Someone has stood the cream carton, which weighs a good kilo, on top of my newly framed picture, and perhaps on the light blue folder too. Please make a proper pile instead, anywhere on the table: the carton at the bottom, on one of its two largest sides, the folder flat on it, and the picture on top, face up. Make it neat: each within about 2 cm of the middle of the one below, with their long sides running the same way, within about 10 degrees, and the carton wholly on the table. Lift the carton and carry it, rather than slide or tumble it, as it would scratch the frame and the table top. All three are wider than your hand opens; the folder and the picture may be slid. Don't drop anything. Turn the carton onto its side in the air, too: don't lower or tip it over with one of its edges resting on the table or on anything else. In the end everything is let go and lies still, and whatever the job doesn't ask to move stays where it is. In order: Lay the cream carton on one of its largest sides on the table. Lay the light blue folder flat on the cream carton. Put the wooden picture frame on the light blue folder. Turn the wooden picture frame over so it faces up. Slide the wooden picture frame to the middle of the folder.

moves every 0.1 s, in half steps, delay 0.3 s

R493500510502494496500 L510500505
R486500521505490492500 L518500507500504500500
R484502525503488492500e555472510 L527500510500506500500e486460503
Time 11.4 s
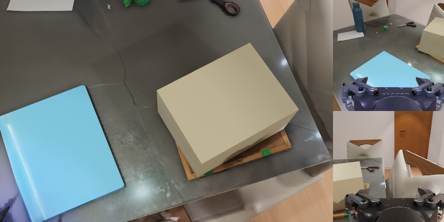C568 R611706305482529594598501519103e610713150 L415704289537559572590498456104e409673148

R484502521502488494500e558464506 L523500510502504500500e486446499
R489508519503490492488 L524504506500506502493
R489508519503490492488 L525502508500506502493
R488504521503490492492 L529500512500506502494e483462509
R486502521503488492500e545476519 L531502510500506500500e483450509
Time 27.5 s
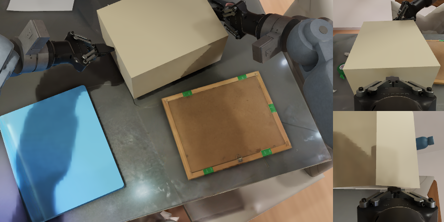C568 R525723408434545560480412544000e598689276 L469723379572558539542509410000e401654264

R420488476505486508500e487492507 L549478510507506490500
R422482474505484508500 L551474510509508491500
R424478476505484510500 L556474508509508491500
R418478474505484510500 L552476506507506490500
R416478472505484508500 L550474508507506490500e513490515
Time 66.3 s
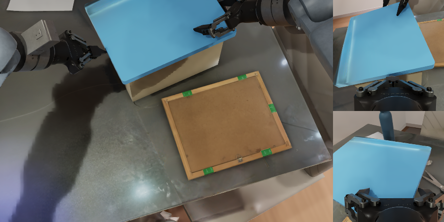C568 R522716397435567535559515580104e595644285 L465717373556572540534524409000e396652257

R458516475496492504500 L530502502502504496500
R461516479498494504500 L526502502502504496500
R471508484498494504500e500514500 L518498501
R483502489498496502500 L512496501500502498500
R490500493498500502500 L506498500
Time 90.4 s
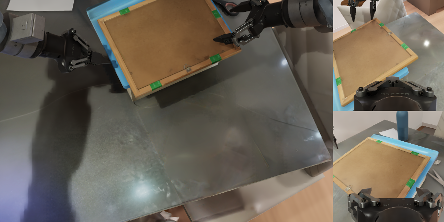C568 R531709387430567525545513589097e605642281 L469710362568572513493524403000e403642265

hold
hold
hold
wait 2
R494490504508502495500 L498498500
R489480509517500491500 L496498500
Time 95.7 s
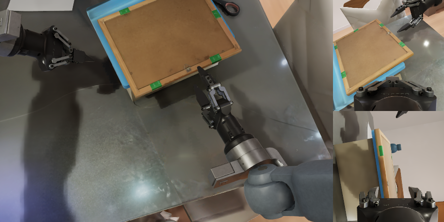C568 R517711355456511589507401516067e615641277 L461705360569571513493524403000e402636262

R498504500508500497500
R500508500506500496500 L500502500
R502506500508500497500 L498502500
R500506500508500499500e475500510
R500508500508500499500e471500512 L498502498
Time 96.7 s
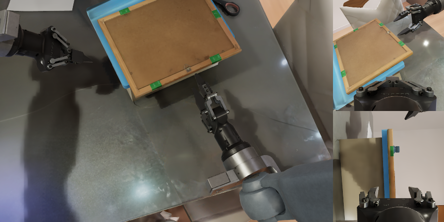C568 R516716354456502590501400503067e605643282 L460705360569572513493524403000e402635262

hold
hold
hold
hold
hold
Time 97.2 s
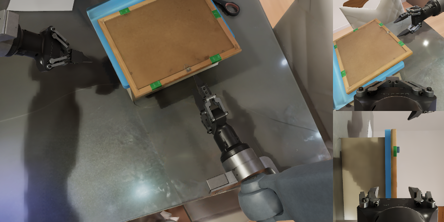C568 R516717354456501590500400501067e604645282 L460705360568572513493524403000e403633262

hold
R493500516500500500490
R484500533
R481500543500500500487
R481502545500500500492
R481502545500502500488
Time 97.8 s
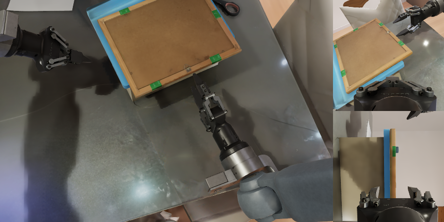C568 R515717356456500590500400500061e603645283 L459705360569572513493524403000e403633262

R481502545500502500491
R488502527500500500460
R499502510498500500460e506508498
R500504500498500500469e510506497
R502502500500500500487
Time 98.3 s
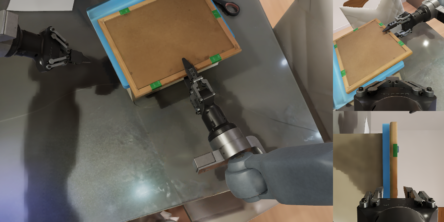C568 R510716366456499590500400499038e597646285 L459705360569572513493524403000e403633262

R500500500500500500487
R502500500498500500487
R502478500493500516490
R500456500486500529490
R500450500484500533490
R498450500484500533490
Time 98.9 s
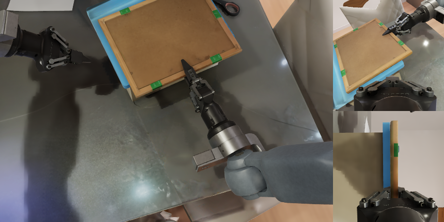C568 R509716367456500590502400501015e599646284 L460705360569572513493524403000e403633262

R496452498484500533490e545506481
R494454496483498535490e547512481
R496456496483498535490
R494458498483500535490
R492460495483498535490
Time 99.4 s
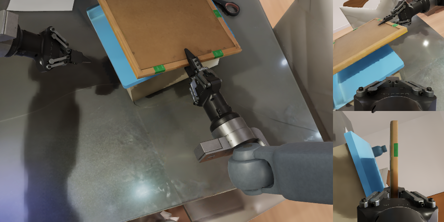C568 R510705368457500590531406515015e608645281 L460705360569572513493524403000e403633262

R492462493484498533490
R496464496484498533490
R494466494483498535490e531528482
R494470494483498535490e531534482
R494472494483498535490
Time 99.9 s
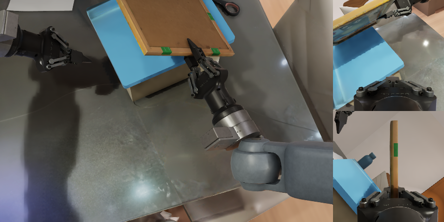C568 R510694368457500590558423528015e616647277 L460705360569572513493524403000e403633262

R492474493484498533490
R490478493484498533490
R492480493484498533490
R494482494483498535490e517536487
R492486493483498535490e515542485
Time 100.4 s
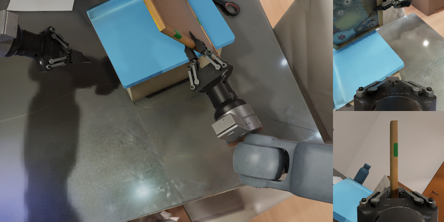C568 R511687368457500590578450537015e622653273 L460705360569572513493524403000e403633262

R492490493483498535490
R492494493484496533490
R492496493484496533490
R494498494484498533490
R494498494484498533490e505544488
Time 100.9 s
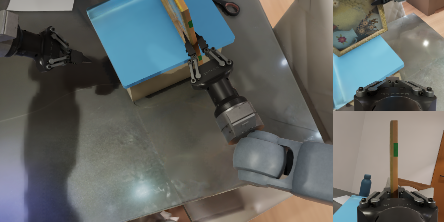C568 R511683367457500590589483542015e625661271 L460705360569572513493524403000e403633262

R493500491486498533490e505548486
R494502494485498535490
R494506496483498535490
R496508496484498533490
R496512496486498533490
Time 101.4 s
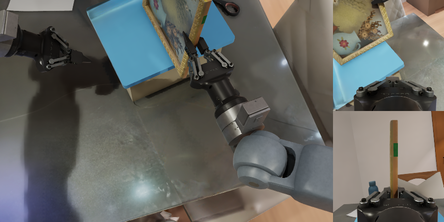C568 R510683367457500590589517542015e626670268 L460705360569572513493524403000e403633262

R496514498486500533490
R498516500486500533490e495554482
R494518498486498533490e494558477
R496522498483498535490
R496524498486498533490
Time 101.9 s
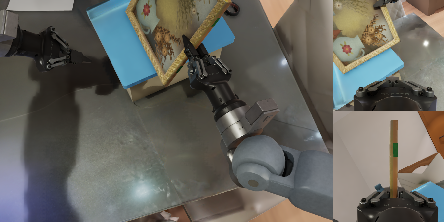C568 R511687366457501590579549537015e626679265 L460705360569572513493524403000e403633262

R496526498486500533490
R498526500486500533490e484566469
R496528500486498533490e481574462
R498532500485500535490
R500534500486500533490
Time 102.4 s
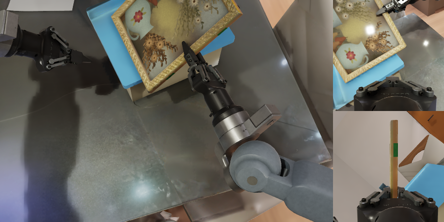C568 R510694366457501590559576528015e624692260 L460705360569572513493524403000e403633262

R498534498486500533490
R500534500486500533490e473562458
R498536500486500533490e467566454
R500538500485500535490
R500536500485500535490
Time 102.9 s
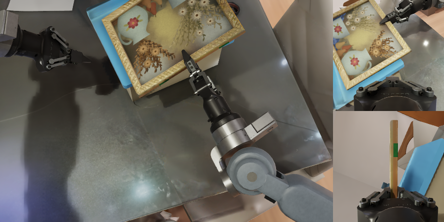C568 R510704366456501590533593515015e620706251 L460705360569572513493524403000e403633262

R502528502488500527490
R500520502492500522490
R500516500497500514490e480524478
R500514500497500508490e483520481
R500506500500500504527
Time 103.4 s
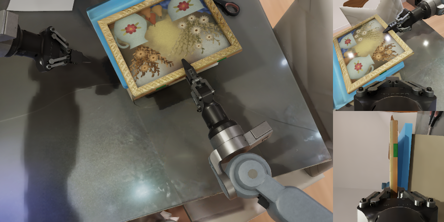C568 R510714366456501590505600501015e613718242 L460705360569572513493524403000e403633262

R500500500500500502527
R500496500502500500522
R500496500502500500506
hold
hold
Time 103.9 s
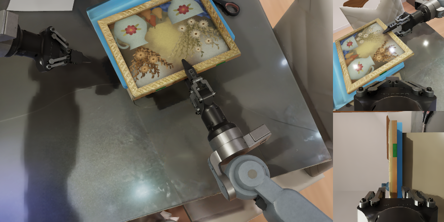C568 R510717366456501590500600499037e611722239 L460705360569572513493524403000e403633262

hold
R505498486
R512500475
R516500467
R514498469
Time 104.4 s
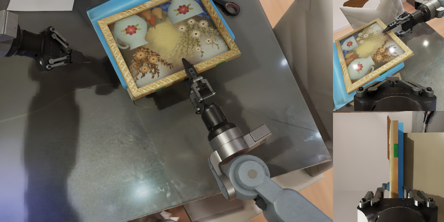C568 R510717366456500590500600500040e611722238 L460705360569572513493524403000e403633262

R510496475
R505496486
R505496488
R509498487
R509498487
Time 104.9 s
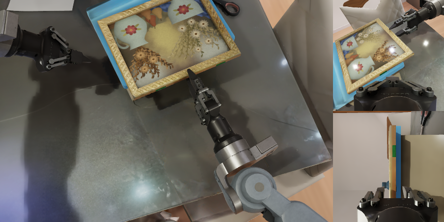C568 R513717359456500590500600500040e615722233 L460705360569572513493524403000e403633262

R507498486e501508482
R507496486e501508480
R505502486
R503500492498500500460
R504502498498500500460
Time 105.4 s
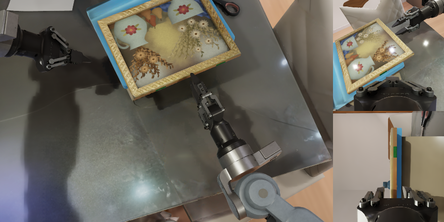C568 R515716356456500590500600500040e617722231 L460705360569572513493524403000e403633262

R504500500500500500473
R502502500500500500493
hold
hold
hold
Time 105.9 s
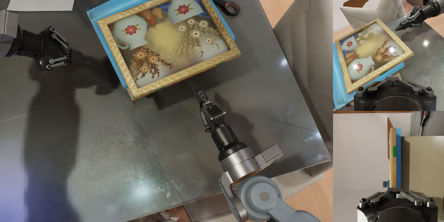C568 R515717355456500590500600500000e617722229 L460705360569572513493524403000e403633262

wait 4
R491500507 L496500500500498502514
R481500515 L494498500500498502509
R481498511 L494498500500500500507
R487502513 L490500499500500500509
R490504521 L488498499500498500509
R486502527 L488498499500498500515
R486502527 L488498499500500500510
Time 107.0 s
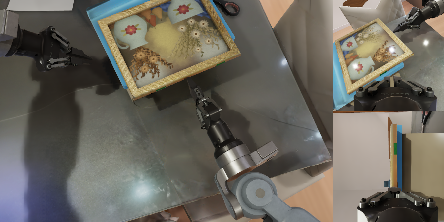C568 R513716357456499590499600500000e615723231 L459704360568572513493524403010e403633262

R491504519 L490498499498500500506
R491504519e479506509 L490498501500498500510
R488504525e475506512 L492500499500498500509
R490502521 L492500497500500500507e504488500
R492502522 L492498499500500500511e506488500
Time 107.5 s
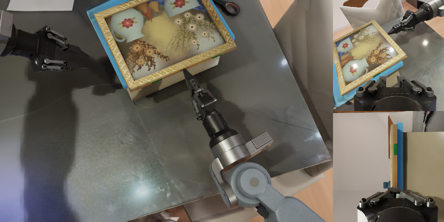C568 R510716363456499590499600501000e611723235 L457704360568572513493524403026e403633261

R490502525 L490496501500500502510
R490502521 L490494501500500500515
R495502516 L490496501500498500510
R498502504 L490498501500498500515
R500500498 L488496499500500500511
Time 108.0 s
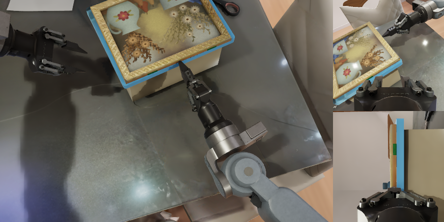C568 R508716368456499590499600500000e607724238 L456704359568572513493524403043e403631261

R505498486500500500514 L488498499500500500515
R510496477500500500514 L490498501500498500511
R510496471498500500512 L490498499500498500507
R506494476 L492498499
R506492476500500500523 L492498499500500500509e504488500
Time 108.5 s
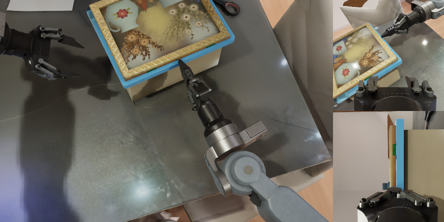C568 R508717368456500590499600500007e607724238 L455703359568572512493524403064e403631261

R508490475500500500522 L492500499500500500509e504488500
R510490473500500500515 L492498501500498502506
R510488475 L492498501
R506492478 L494498500
R506490478500500498523 L494500498500500500509
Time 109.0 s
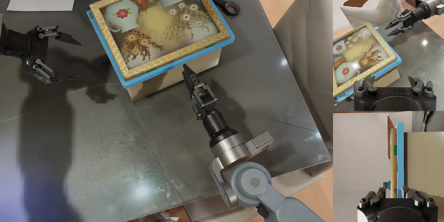C568 R511715361456500590499600500034e611724234 L454703359568572513493524403076e403630261

R508488476500500498523 L492500499500500500509
R508486475498500500515e510504477 L492500499500500500507
R506486474e506506476 L492500499
R503490482 L494500500
R505492484500498500523 L492500499500498500509e504490500
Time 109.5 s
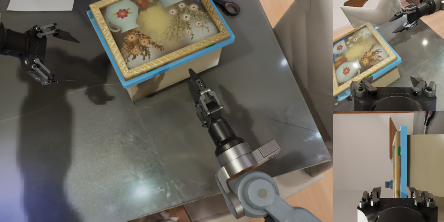C568 R514712356456500590500600500057e615723231 L453702359568572513493524403084e403629261

R507492482500500500523 L492498499500498500509e504488500
R505490480500500500516 L494498500500500500506
R503490482
R505492484 L496500502
R505492486 L496500500
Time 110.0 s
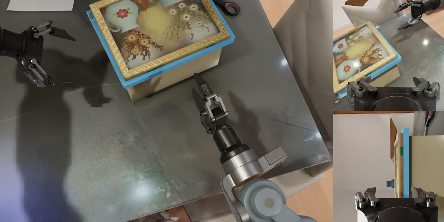C568 R515710351456500590499600500079e617723227 L452702359568572513494524403093e403628261

R503494490e497506488
R503494490500500500522e495508486 L496500500500500500509
R501496488500500500522 L496500500500500500509
R501496490500500500516 L496500500500500500507
R503496492 Le506490502
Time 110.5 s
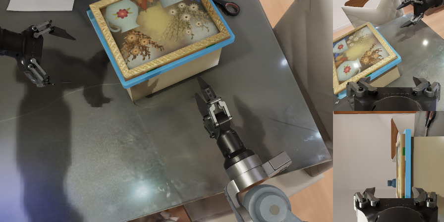C568 R517708348456500590499600500085e619723224 L452702358568572513493524403094e404628261

R503496490 Le506488502
R503496490 L496498502
R503496490 L498496502
R503494492
R503494492
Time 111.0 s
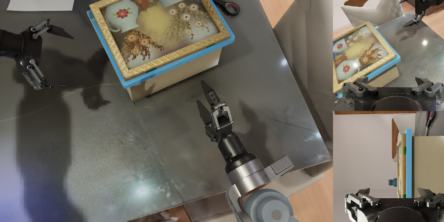C568 R517707346456499590499600500103e619724222 L451702358568572513493524403102e404627261

R503496492
R505496490e497506486 L498498500
R505496490e497506486
R500498494
R496498496
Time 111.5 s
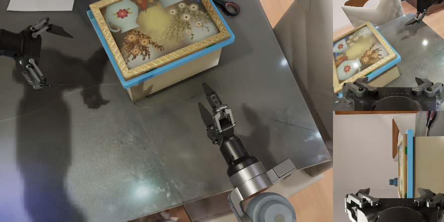C568 R518706344456499590499600500103e620723221 L451702358568572513493524403102e404627261

R498500498
hold
hold
hold
hold
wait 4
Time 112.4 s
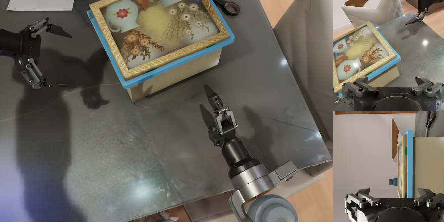C568 R519705343456499590499600500103e620724219 L450701358568572513493524403102e404627261

hold
hold
hold
hold
hold
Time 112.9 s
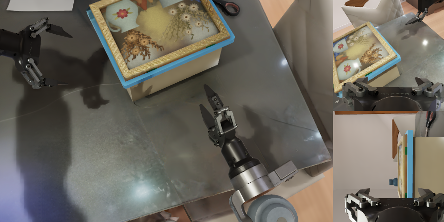C568 R519705343456500590499600500103e620724219 L450701358568572513493524403102e404627261

done
